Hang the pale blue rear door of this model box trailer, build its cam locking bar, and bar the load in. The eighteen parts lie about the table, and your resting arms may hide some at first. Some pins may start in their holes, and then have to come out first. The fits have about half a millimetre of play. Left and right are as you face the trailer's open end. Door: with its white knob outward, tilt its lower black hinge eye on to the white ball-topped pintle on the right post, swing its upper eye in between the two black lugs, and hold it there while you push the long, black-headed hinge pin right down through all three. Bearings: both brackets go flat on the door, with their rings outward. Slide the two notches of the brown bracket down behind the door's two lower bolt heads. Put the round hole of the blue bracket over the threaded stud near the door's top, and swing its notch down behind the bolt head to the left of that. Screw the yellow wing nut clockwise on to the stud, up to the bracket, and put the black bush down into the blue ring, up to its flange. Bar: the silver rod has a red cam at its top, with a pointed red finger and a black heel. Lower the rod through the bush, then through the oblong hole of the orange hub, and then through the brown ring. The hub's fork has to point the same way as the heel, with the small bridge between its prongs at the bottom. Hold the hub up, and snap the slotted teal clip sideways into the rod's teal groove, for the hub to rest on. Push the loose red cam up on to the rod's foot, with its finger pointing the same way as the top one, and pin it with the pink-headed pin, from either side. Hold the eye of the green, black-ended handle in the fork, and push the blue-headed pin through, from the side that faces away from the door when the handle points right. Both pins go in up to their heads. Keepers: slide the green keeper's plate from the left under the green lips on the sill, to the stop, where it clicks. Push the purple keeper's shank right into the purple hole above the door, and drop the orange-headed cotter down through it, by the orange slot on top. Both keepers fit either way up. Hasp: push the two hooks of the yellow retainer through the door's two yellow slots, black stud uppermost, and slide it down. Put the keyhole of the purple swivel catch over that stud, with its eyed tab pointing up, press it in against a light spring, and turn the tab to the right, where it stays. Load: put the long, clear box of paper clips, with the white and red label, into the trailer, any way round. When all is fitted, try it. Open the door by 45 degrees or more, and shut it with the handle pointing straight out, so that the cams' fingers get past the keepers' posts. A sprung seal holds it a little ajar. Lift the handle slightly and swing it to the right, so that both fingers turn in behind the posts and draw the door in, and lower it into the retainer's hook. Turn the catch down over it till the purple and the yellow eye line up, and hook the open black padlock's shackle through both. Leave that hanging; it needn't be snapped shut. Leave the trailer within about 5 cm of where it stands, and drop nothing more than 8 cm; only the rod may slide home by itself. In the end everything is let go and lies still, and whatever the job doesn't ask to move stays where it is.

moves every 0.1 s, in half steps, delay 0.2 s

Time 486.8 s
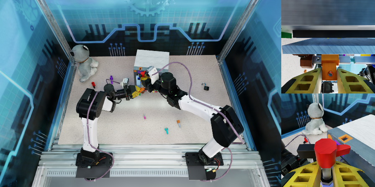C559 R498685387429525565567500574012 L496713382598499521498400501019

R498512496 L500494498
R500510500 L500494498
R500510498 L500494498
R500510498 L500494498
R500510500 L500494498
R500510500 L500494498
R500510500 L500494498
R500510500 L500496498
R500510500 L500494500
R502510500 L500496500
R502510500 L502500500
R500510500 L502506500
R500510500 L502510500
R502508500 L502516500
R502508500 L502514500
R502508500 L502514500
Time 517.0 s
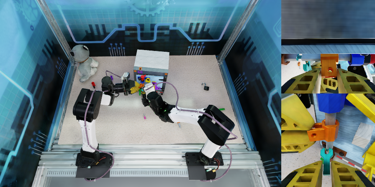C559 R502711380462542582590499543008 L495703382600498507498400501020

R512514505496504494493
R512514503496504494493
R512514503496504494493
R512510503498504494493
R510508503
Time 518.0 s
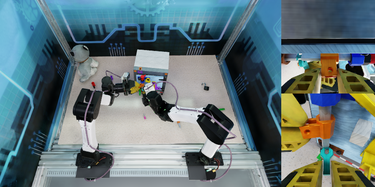C559 R503713381464544582591497541008 L495703382600498507498400501020

hold
R498500502
R498500506
R496500508500502502493
R495498510500504502493
R494500508
R494498506
R494500504
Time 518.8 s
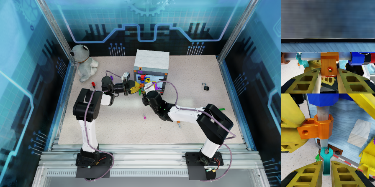C559 R504713382466545583592496540008 L495703382600498507498400501020

R494498504
R494500504
R494498504
R494500502
R494500502
R496498500
R496498500
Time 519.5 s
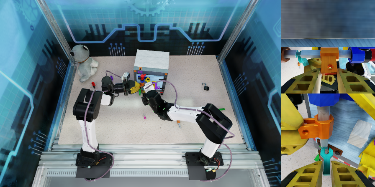C559 R503713382467544583592495539008 L495703382600498507498400501020

R496500498
R496498498
R496498500
R496498500
hold
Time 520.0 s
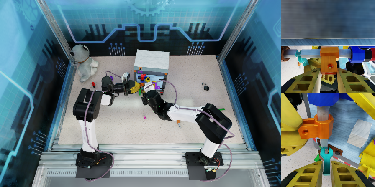C559 R503713382467544583592496539008 L495703382600498507498400501020

R496498500
hold
R496498492500496500493
R497500486
R497500484
R501500484
R507500480500494500493
R509500475
R514500471
R517500475
R517500477
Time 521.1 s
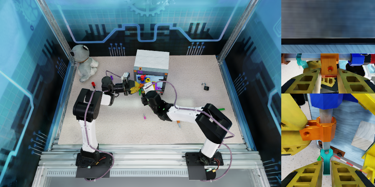C559 R502713382465543583592498540008 L495703382600498507498400501020

R517500477
R517500477
R517500477
R513500481
R507500490
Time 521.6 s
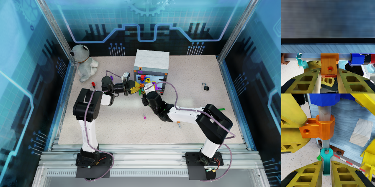C559 R504713380464543583591498540008 L495703382600498507498400501020

R506502494
R504504498
R504504498
hold
hold
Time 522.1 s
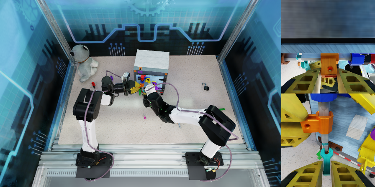C559 R504713379464544582591497541008 L495703382600498507498400501020

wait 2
R494498504
R490498507500498498493
R491498513
R491496519
R491494519
R487494517
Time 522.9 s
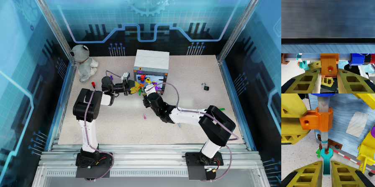C559 R505714378465545582591496541008 L495703382600498507498400501020

R485492515
R485492515
R487492517
R487492515
R489496515
R495506510
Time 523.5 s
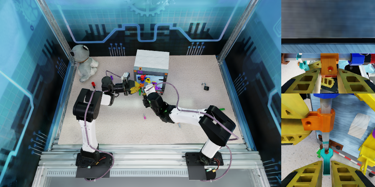C559 R504712379464544582591496542008 L495703382600498507498400501020

R500512506
R502510504
hold
hold
hold
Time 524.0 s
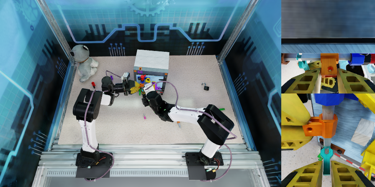C559 R503713380464545582590496542008 L495703382600498507498400501020

hold
R498500504
R496498508
R495498510
R493494512502502504493
R495494510
R496494508
R496492508
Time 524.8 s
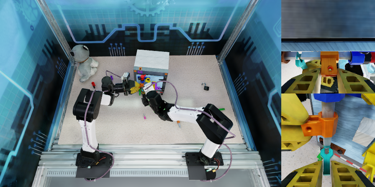C559 R503714381464546581590496542008 L495703382600498507498400501020

R496490506
R496490506
R496490508
R496490506
R496490506
R496490504
R496490504
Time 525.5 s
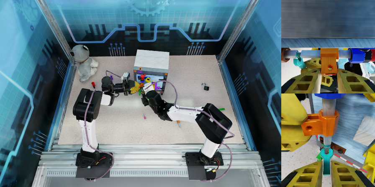C559 R503715381464546581591496542008 L495703382600498507498400501020

R496490504
R496490502
R496490502
R498490502
R496490502
R496490502
R498490502
R498490502
R498492494506498504493
R497492488508498506493
R499494486508498506493
R505498482510498505493
R509500479512498505493
R509502479512498503493
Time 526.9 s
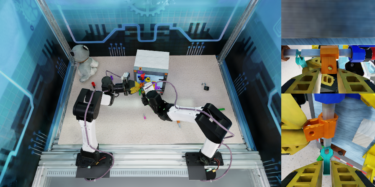C559 R502713382463542583591497542008 L495703382600498507498400501020

R514514471510500499493
R518520467510498495493
R518524467506498494493
R516526471501498490493
R517526477497500488493
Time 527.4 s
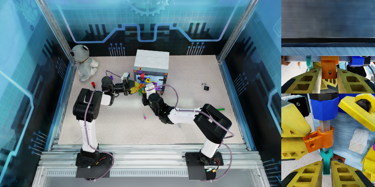C559 R502711381460531586591501541008 L495703382600498507498400501020

R517526477497500486493
R517526477497500486493
R517526477497498486493
R517526481495498488493
R515524485495500488493
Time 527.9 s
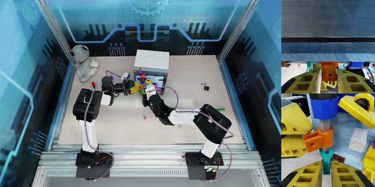C559 R502711380460530587591501541008 L495703382600498506498400501020

R511516491495500490493
R512516495495502490493
R512514499496502492493
R510512499496502492493
R508512500498502494493
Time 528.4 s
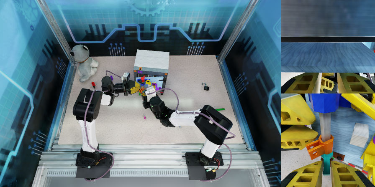C559 R503712378460531586590499543008 L495703382600498506498400501020

R504512500
R504508500
R504506502
R504506502
R504506502
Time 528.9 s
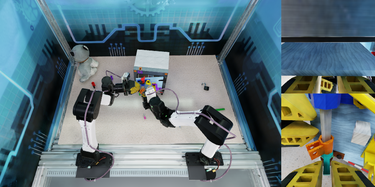C559 R503713377460533585590497543008 L495703382600498506498400501020

R504506502
R504506502
R504504502
R504504502
R502504502
R502504502
R502504502
R502504502
R502504502
R502504502
R502504502
R502502502
R510502495500494500493
R519504487500486500493
R523504479500480498493
R524504474498476496493
R525504476498480494493 L501500510498494500500
R517504487498486494493 L499500518498488498500
R512504495498492494493 L497500524498484498500
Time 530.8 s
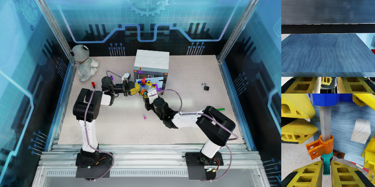C559 R504713375451532581586498552008 L496704378600499499499400500020

R508504500498496494493 L496500528498482498500
R506504504498496496493 L496500528498482498500
R504504508498496496493 L496500526498484498500
R503502510 L498500526498484498500
R502504508 L495500524498484498500
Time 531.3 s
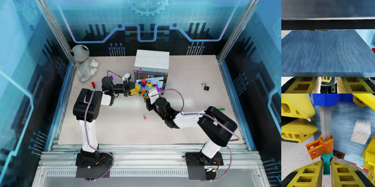C559 R505713375449532580584498554008 L496704378600499499499400500020

R504502508 L497500524498486498500
R504502506 L497500522498486498500
R504504506 L497500520498488498500
R504504506 L497500520498488500500
R504504506 L497500520498488500500
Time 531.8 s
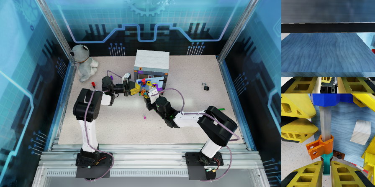C559 R505713375449532580584498554008 L496703379600499501499400500020

R504504506 L497500520498488500500
R504504506 L497500520498488500500
R504504506 L497500520498488500500
R504504506 L497500520498488500500
R504504504 L497500520498488500500
R504504504 L497500520498488500500
R504504504 L497500520498488500500
R504504504 L497500520498488500500
R504504506 L497500520498488500500
R504504506 L497500520498488500500
R504504506 L497500520498488500500
R504504504 L497500518498488500500
R504504504 L497500518498488500500
R504504504 L497500518498488500500
R504504504 L497500518498488500500
R504504504 L497500518498488500500
R504504504 L497500518498488500500
R504504504 L497500518498488500500
R504504504 L497500518498488500500
R504504504 L497500518498488500500
R504504504 L497500518498488500500
R504504504 L497500518498488500500
R504504504 L489500515500490500500
R504504504 L481502511500494500500
R504504504 L474502508
R504504504 L466502502500498500500
R504504504 L448502501
R504502504 L436502498
R504502504 L433504488506502504500
R504502504 L436508476515504509500
R502498506 L457514455527510516520
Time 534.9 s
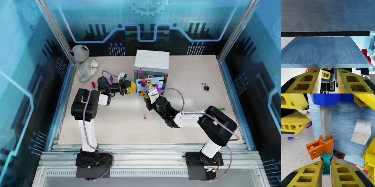C559 R505714375449532580584497555008 L488703382600498507498400500020

R502498506 L472512442537514522520
R502498506 L480516435544516523511
R502500506 L480530435541514522500
R502500504 L478536439539512520500
R502500502 L480532439539510518500
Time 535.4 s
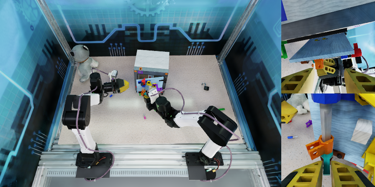C559 R505714376448533579583497555008 L478702382598508517512404475040

R502500502 L480524437541510516500
R504500502 L482516437543510515500
L482510441545510513500
L484506443547510513500
L485504445547510513500
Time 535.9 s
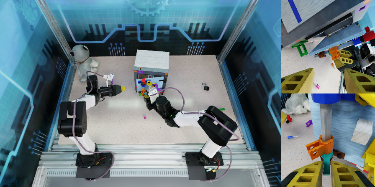C559 R505714376448533579583497556008 L472706379595518526529416454040

L485500447549510513500
L487498449549510513500
L487498449549510513500
L489496451553510513500
L489494455555512515500
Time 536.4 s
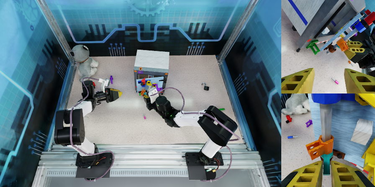C559 R505714376448533579583497556008 L466709374589524538545439435040

L489490457559512514500
L489488459559512514500
L500486462545514509500
L502486464543516507500
L504484464541516508500
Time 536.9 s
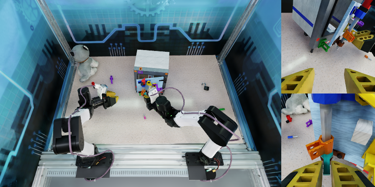C559 R505714376448533579583497556008 L460710371583524550555465424040

L502490460541514508500
L504488460539514508500
L506486464539516508500
L506486464539516510500
L508488465535516508500
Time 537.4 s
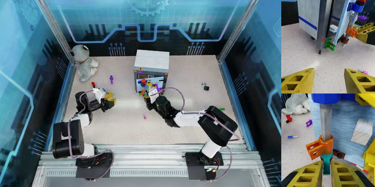C559 R505714376448533579583497556008 L457710369580521557560485421040

L512488465524518505500
L516488469518520501500
L520488471512522499500
L522492469510522497500
L522494469506522496500
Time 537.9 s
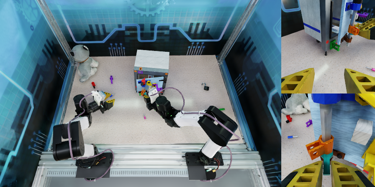C559 R505714376448533579583497556008 L455709369578519560562497421040

L522492469506522496500
L522494469504520496500
L520494471504520494500
L517494477502516494500
L515494483502514496500
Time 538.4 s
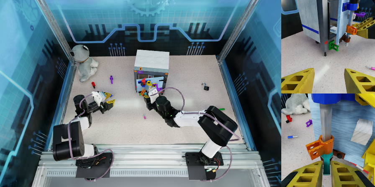C559 R505714376448533579583497556008 L456709367579517558559500420040

L509496489500510496500
L506500494498506498500
L502502498
L500502500
hold
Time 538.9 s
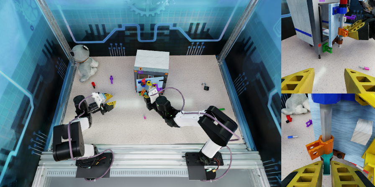C559 R505714376448533579583497556008 L457708365583515554554500416040

L498504502
L498504502
L498504502
hold
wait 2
L498498504
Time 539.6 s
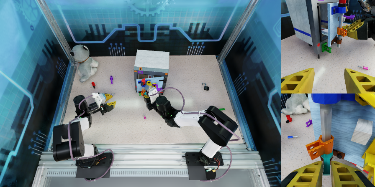C559 R505714376448533579583497556008 L458708365583515553554499416040

L498498504
L498498504
L498496504
R498500508496502498493 L498496504
R495498516494504496493 L498496504
R489496521490510495493 L498498504
R487498523488516493493
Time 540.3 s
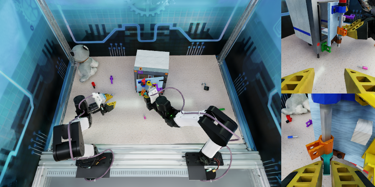C559 R505714376449534579583497555008 L458708365583515553554499416040

R485498525488522495493
R481498523490522497493
R461494514492514502493
R461490518494512506493
R463488514498508508493
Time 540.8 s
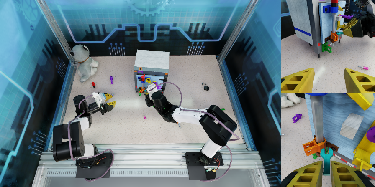C559 R507714381464545582590493543008 L457708365583515553554499416040

R461486514501504510493
R461486514503502510493
R461486518503502510493
R463486522505500510493
R463484520505498510493
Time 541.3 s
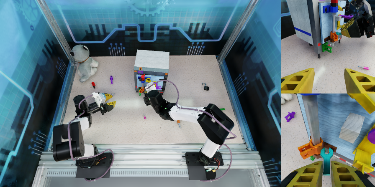C559 R507715382470548582592494538008 L457708365583515553554499416040

R463484518507496512493
R465484516507496512493
R465484516507496512493
R465484516507496512493
R465484516507496512493
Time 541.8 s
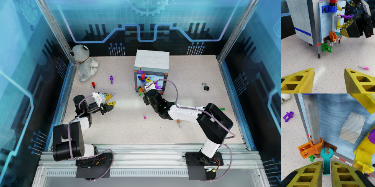C559 R507715383471549582593493537008 L457708365583515553554499416040

R465484516507496512493
R465484516507496512493
R465484516507496512493
R465484516507496512493
R465484516507496512493
R465484516507496512493
R465484516507496512493
R500500500500500500493
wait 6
R502494492 L510502503487502491490
R505488482 L520506507475504483490
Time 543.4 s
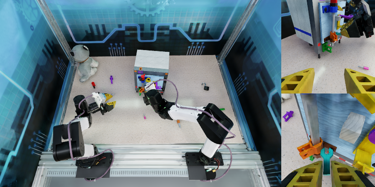C559 R507715383471549582593493537008 L457708365583515553554499416040

R508484471 L529508510462504476494
R508478465 L533506510456504473500
R501480446507494510493 L533504510456504473500
R489482427511488515493 L529504510458502474500
R476480427513484521493 L525504509465502478500
